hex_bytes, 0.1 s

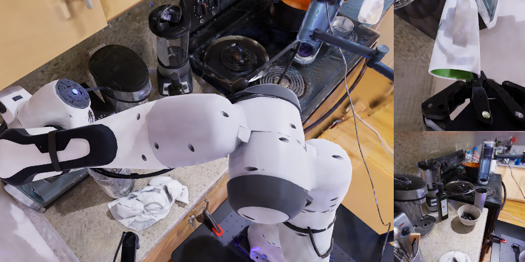R -503 648 318, -79 61 -6, 13 7 -99, 8. Camera 1013, 1 86 50, 100 -1 0

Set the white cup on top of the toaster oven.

804801803800800800FEA
